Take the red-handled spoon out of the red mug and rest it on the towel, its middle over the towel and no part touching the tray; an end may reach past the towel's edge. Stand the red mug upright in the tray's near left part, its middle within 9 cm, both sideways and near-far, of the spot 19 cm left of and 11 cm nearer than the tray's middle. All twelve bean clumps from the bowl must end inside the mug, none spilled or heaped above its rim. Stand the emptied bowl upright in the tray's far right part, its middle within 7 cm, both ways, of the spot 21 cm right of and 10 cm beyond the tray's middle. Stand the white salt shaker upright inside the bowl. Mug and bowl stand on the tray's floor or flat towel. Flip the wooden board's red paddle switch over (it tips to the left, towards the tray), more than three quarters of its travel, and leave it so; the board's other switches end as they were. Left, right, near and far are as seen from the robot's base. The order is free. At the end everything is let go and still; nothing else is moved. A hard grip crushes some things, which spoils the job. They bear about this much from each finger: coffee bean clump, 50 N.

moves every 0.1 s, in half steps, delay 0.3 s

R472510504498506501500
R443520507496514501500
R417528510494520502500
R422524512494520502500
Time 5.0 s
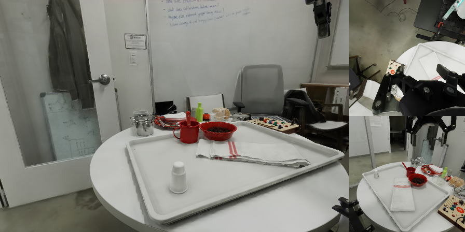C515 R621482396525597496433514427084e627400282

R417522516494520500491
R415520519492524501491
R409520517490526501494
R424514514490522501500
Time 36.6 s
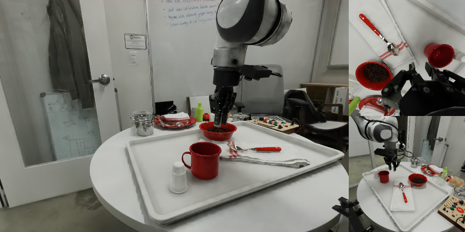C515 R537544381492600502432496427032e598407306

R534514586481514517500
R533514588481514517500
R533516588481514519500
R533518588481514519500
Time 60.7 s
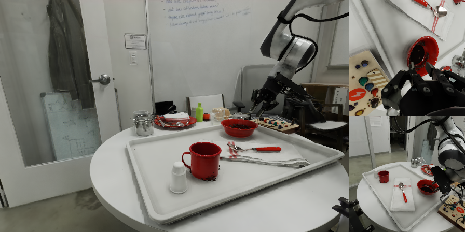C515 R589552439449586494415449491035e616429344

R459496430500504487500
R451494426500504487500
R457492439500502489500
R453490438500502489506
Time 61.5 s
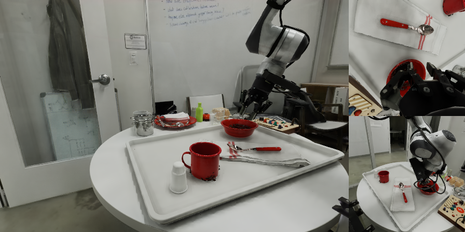C515 R572551419459591495409459495041e607418330

R449488439500502489500
R445490432502502487500
R453490444501502491500
R448490442501502491506
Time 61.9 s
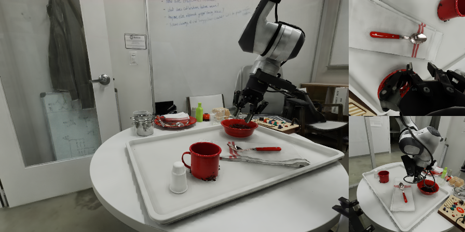C515 R564550410463593495407463497043e604415325

R449490439501502491506
R443490435502504489500
R452492447503502490500
R449490444503502490500
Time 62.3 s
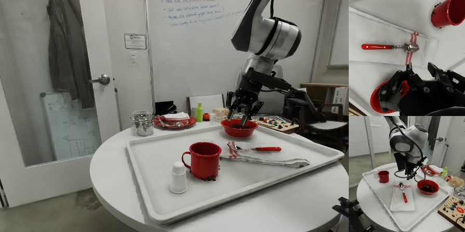C515 R556550402468595496405468499047e602412319

R448490442500502489500
R442490436500504489500
R453492449501502491500
R449492446501502491506
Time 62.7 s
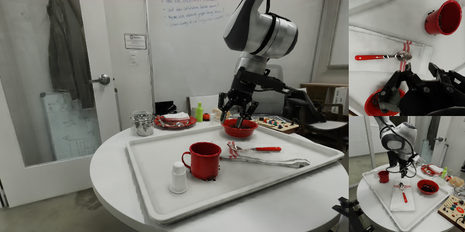C515 R547550393473596497404473500049e600410315

R449492444500502489506
R440492438502504489500
R453492451501502491500
R450492448501502491500
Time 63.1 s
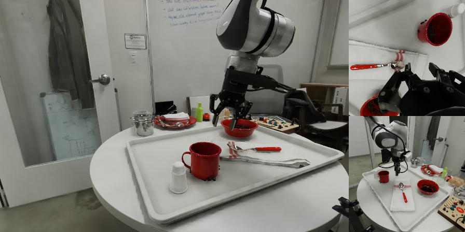C515 R539549385478597497402478502053e598409311

R450492448501504491500
R444492443502504489500
R456494454501502491500
R454494453501502491505
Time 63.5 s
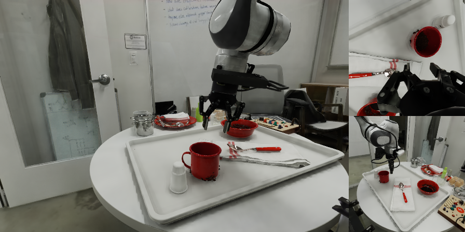C515 R530549376483598498402483504055e595409308

R451492451500504489505
R443492446502504487500
R451492458500502489500
R448492454498502488500
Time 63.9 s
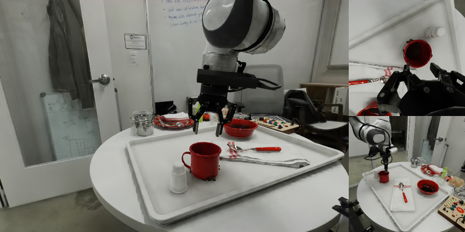C515 R522549367487599499401487506058e593409305

R448494454497504486500
R446494455497504484500
R449498463497502486500
R454508471497502486505
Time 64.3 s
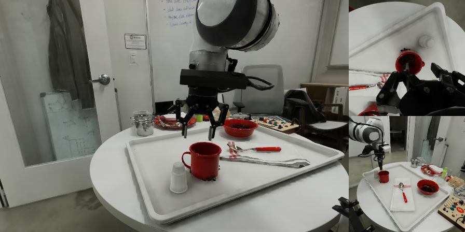C515 R515548358490600500401490508060e591409302

R464518481498502488505
R470522487498502488500
R473524490498500488500
R477520493498500488500
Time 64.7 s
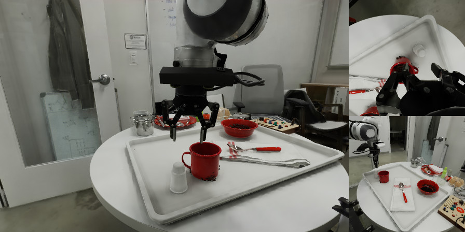C515 R508547351494600500401494510063e588409299

R477518495499500490500
R480514496499500490500
R482514496499500490500
R482514496499498490500
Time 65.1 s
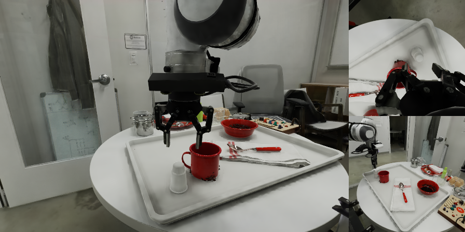C515 R505549348496600500401496511065e585411299

R485512499499498492500
R488510502499498492500
R491508505499498492500
R494506506497498492500
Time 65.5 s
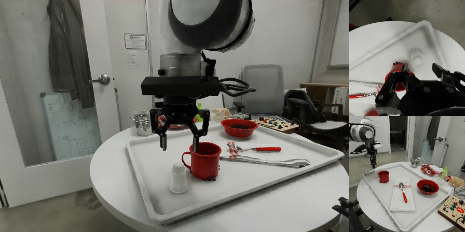C515 R503550346498600500401498511065e583412299

R494504508497498492500
R494504508497498492500
R494504508
R496504508
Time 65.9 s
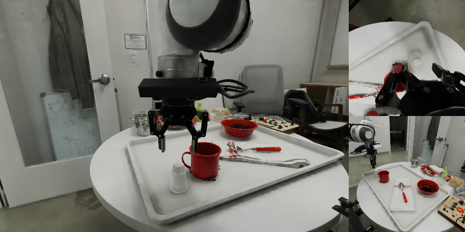C515 R502551345498600500401498511065e582412299

R498504505
R501502504
hold
hold
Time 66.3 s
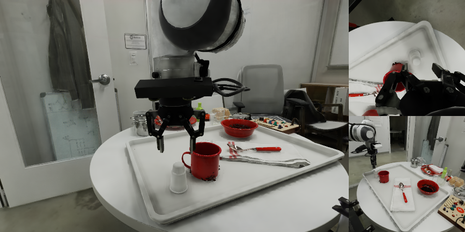C515 R501551346501600499401501510065e581413300

hold
R501498496
R501498496
R501498496
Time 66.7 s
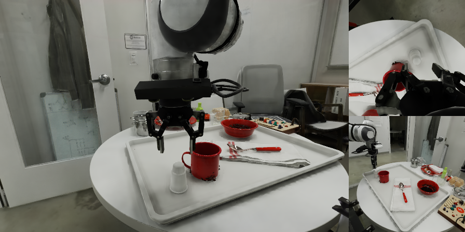C515 R501552347502600499401502511065e580414300

R501498496
R501498496
R501498496
hold
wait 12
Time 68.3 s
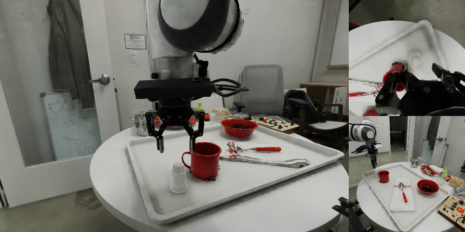C515 R501551346501600499401501510065e581414300

hold
R499522503501506502500
R501544502501512502500
R499566503501514502500
R496584506501516502500
R489582506501512504500
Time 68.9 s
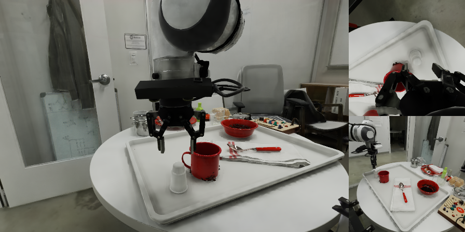C515 R502552346502600499401502512065e580414300

R486576507501508504500
R483558506499506504500
R483544506
R481528507
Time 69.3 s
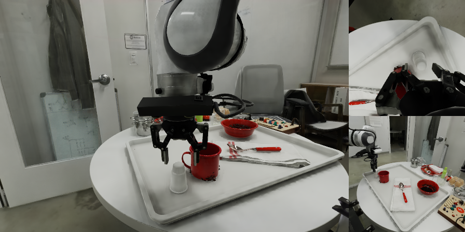C515 R504560346502600500402502517065e577417302

R480520509
R480516509
R480514509
R479514507499502504460
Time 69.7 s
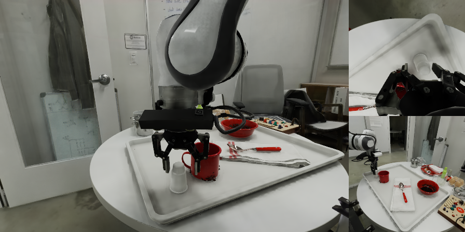C515 R504565346502600500402502519065e574419303

R479514507499502504460
R482514508501500502460
R487512506501500502460
R493508505500498500460
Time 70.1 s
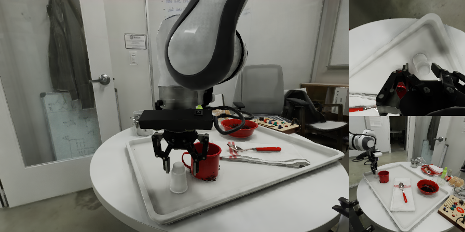C515 R503565346501600499402501520057e574419303

R497508503500498500464
R500508500500498500464
R502508499500498500464
R502508499
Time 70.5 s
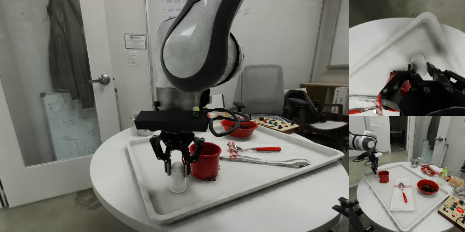C515 R501566347500600499402500521036e573420303

R504508499
R504508499
R504508499
R504458499
R504410499
R509362501
R522326501
R529354498501496496490
R553386518500492494490
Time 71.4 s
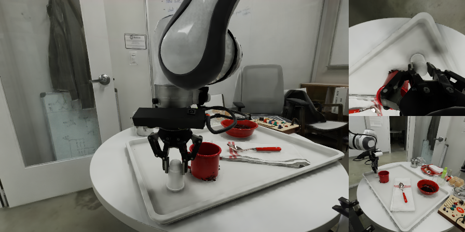C515 R499563347499600500402499521036e574419303

R571424534501488491490
R588446552501484491490
R578462541501486491490
R582472546502486493490
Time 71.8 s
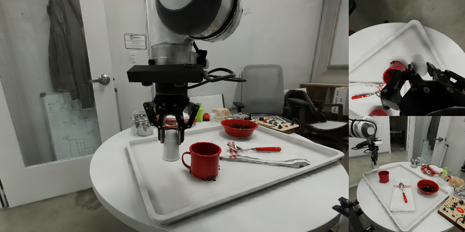C515 R499544349497600499402497520036e583412300

R584478547502484493490
R591484555502482493490
R582484546502484493490
R582484548500484494490
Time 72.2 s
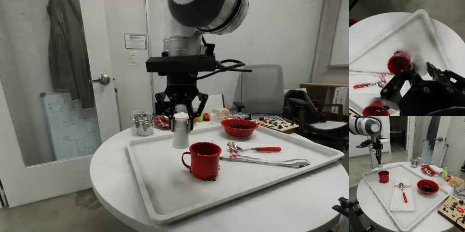C515 R505541358498600499401498515036e587410301

R581484550501482496490
R587484556501482496490
R576484543501486496490
R575486546501486496490
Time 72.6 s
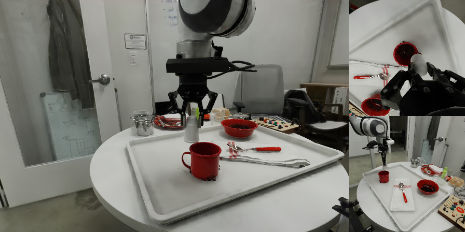C515 R513541368498600500400498509036e589410304

R575486546499484496490
R578488553499482496490
R568488544499486496490
R568490548499486496490
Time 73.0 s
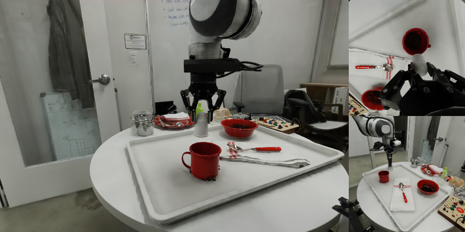C515 R522541378499600500400499502036e591410306

R565492552499484496490
R568494561497482497490
R556494551497486497490
R557494554497486497490
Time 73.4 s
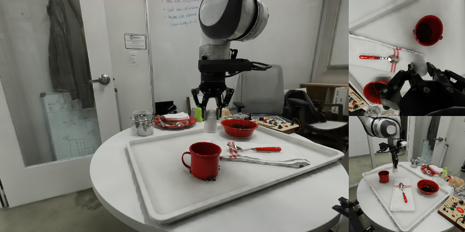C515 R531541386499600501400499496036e593410309

R558494556497486497490
R562494563497484497490
R554492551494488496490
R554494553494486496490
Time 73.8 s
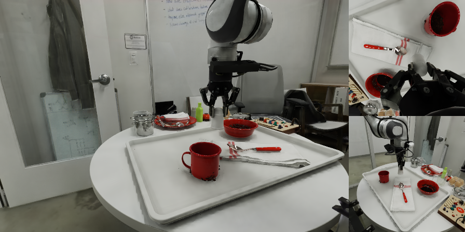C515 R539541396499600501401499489036e594411312

R556494557494486496490
R562494563495484498490
R554494551495488498490
R555492555495486498490
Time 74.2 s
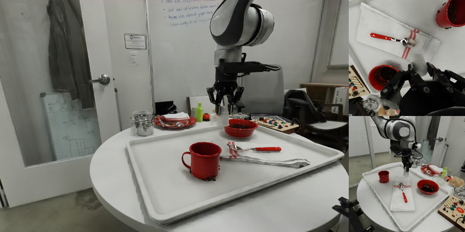C515 R546542405499600501402500483036e595413316

R556492557495486498490
R560492564495484498490
R552492552495486498490
R555494555497486497490
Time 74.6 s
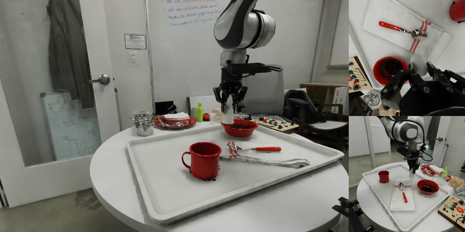C515 R554543415499600501403500477036e595415321

R554494557497486497490
R558494564495484498490
R550492552495486498490
R550508552495486498490
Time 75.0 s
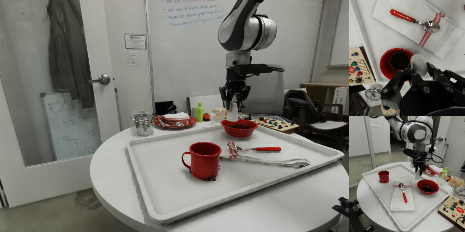C515 R562543424499600502404500470036e596418326

R547524551495486498490
R544532548495486498490
R533550535495490498490
R521558523495494498490
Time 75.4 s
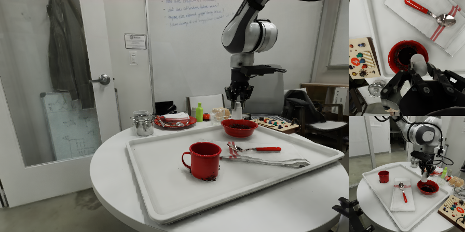C515 R569545433500600502407500464036e597422331

R508558512
R501536508
R499526509
R499518509
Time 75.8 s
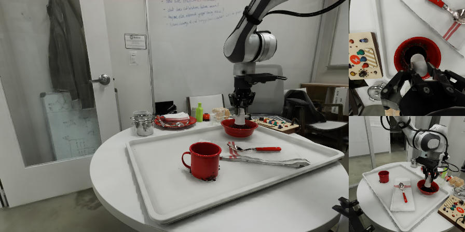C515 R575553438501600500408501461036e597428337

R500516506
R502514506
R502512506
R502508506
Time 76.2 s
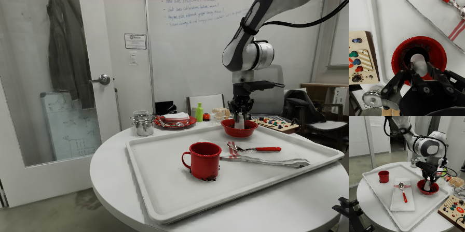C515 R574560439501600499408501461036e596432340

R502506506
R502506506
R502504506
R501502504
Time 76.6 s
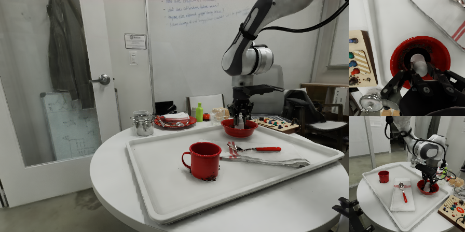C515 R574564439501600499408501461036e595434342

R503502503
R503502503
R503502503
R503502503
R503502503
R503502503
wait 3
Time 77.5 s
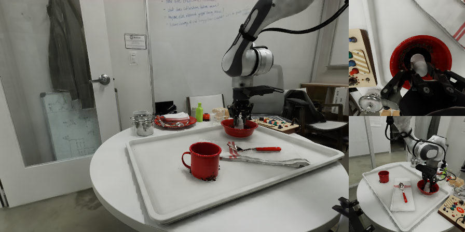C515 R574565439501600499408501460036e595435342

R502502499500500500518
R502502499500500500518
R502502499500500500518
R502498499500500500510
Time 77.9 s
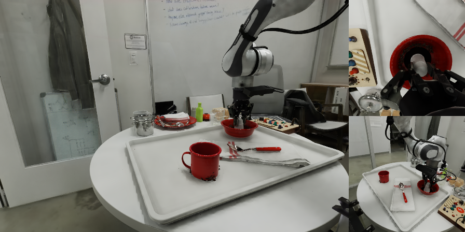C515 R574565439501600500408500460036e595435342

R500492500
R498486501
R498486501
R499488498
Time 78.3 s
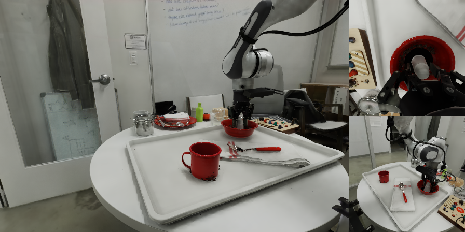C515 R575567439501600500408501460054e595436343

R501490496
R502492493
R502494493
R501496491
